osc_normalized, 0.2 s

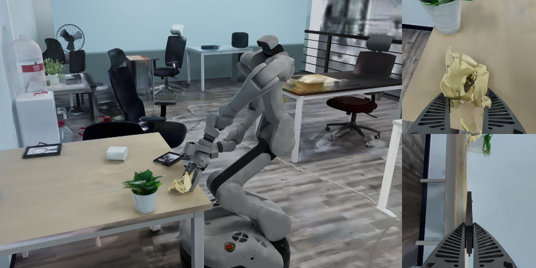R 292 -139 7, 98 21 0, 0 0 100, 15. L 380 244 26, 46 7 -88, 15 -99 0, 82. Base. Camera 832 1706 846, -32 -88 -34, -94 34 0

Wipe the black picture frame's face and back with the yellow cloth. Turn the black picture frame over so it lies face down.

[0.000, 0.000, 0.000, 0.000, 0.000, 0.000, 1.00, 0.000, 0.000, 0.000, 0.000, 0.000, 0.000, -0.27, 0.000, 0.000, 0.000]
